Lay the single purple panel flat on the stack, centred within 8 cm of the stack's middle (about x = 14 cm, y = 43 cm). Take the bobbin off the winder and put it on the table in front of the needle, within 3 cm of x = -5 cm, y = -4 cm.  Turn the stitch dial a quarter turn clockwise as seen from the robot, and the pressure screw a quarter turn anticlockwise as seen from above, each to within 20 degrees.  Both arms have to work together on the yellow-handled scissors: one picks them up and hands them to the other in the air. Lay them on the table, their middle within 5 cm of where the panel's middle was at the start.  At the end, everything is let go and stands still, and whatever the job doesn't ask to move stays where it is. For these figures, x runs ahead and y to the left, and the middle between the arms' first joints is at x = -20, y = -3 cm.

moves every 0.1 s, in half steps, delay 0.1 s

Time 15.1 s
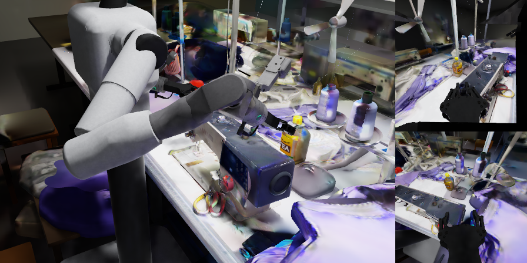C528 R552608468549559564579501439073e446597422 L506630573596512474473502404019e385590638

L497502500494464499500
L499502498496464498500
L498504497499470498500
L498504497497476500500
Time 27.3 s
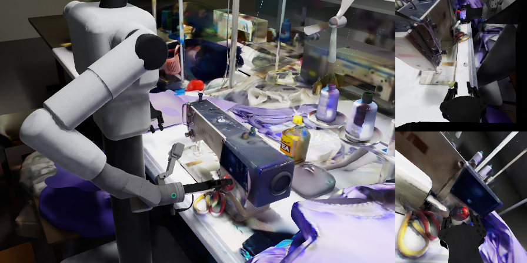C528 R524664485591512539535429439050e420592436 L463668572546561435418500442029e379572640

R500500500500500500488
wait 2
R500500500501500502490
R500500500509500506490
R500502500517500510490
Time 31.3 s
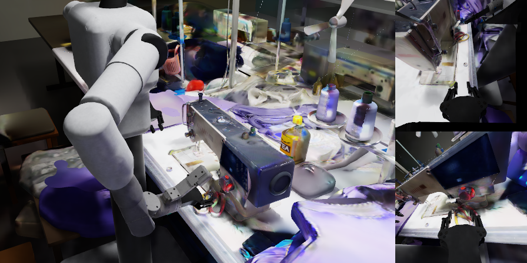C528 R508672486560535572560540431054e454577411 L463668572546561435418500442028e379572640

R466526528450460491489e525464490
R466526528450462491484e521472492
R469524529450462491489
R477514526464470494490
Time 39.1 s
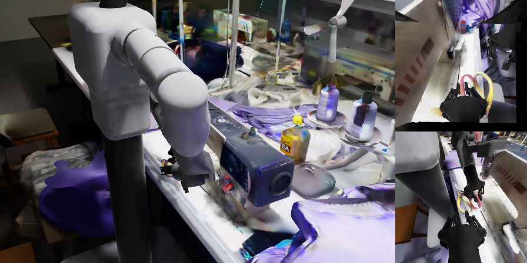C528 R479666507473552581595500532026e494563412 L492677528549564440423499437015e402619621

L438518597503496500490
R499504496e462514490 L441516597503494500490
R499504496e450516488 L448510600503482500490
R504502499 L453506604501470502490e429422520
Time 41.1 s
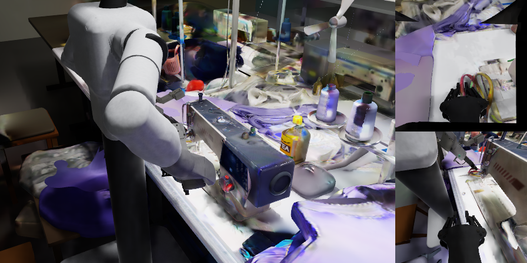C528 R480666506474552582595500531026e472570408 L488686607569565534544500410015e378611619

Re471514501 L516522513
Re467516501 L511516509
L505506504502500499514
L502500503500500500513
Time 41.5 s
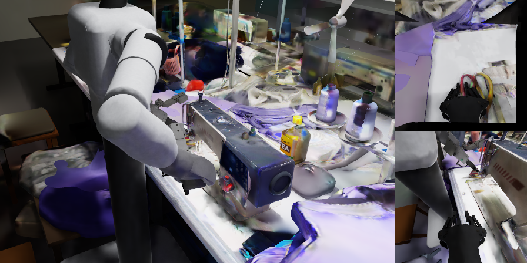C528 R480666506474552582595500531026e469572408 L491690609568564535546499411016e380614617

L500500503501500502511
hold
hold
hold
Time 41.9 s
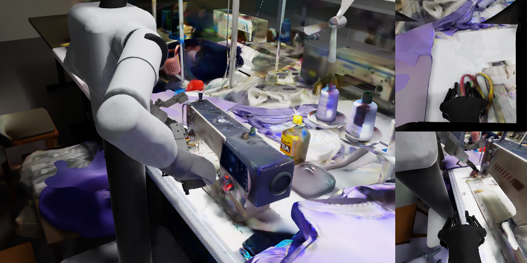C528 R480666506474552581595500531026e469572408 L491690609568564535546500411027e380614617

hold
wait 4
L496490498
L493480497
L482462498
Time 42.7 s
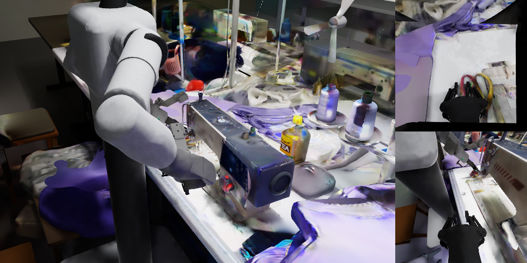C528 R480666506474552581595500531026e468572408 L491688609568564535546500411027e379613618

L472446502500500497500
L464436515503500493500
L460436526504500492500
L467452523504500495500
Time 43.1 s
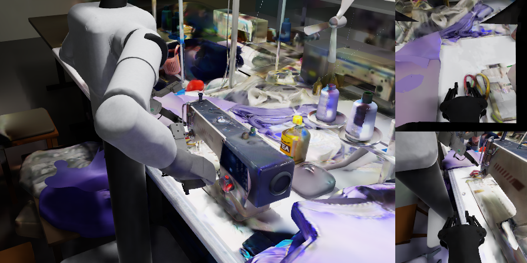C528 R480666506474552581595500531026e468572408 L485677611570561536546500411027e375605622

L476468514502500496500
L486486508
L494498502
hold
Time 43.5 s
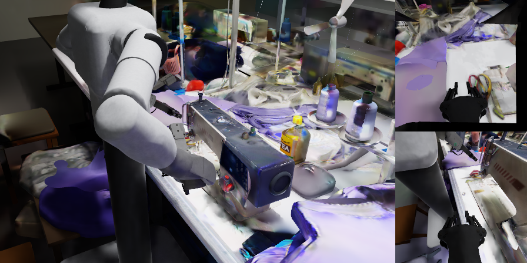C528 R480666506474552581595500531026e468572408 L482671614572559537546500411027e372597626

hold
hold
hold
hold
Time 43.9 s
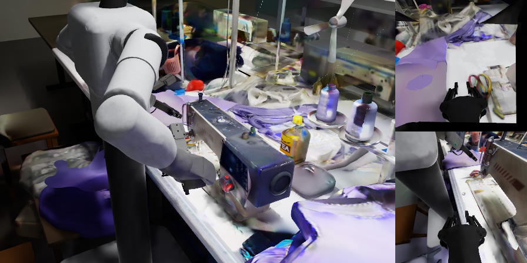C528 R480666506474552581595500531026e468572408 L481671614572559537546500411027e372597626

hold
hold
hold
hold
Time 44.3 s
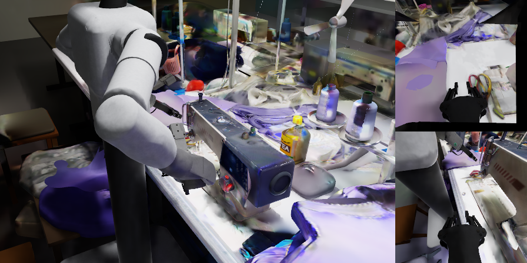C528 R480666506474552581595500531026e468572408 L481671614572559537546500411027e372597626

hold
hold
hold
hold
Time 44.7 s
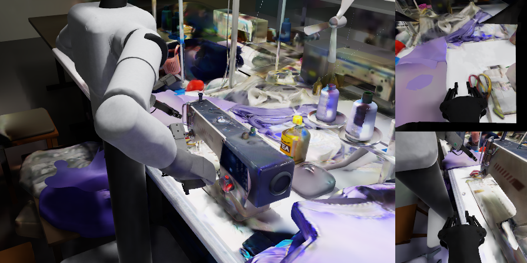C528 R480666506474552581595500531026e468572408 L481671614572559537546500411027e372597626

done
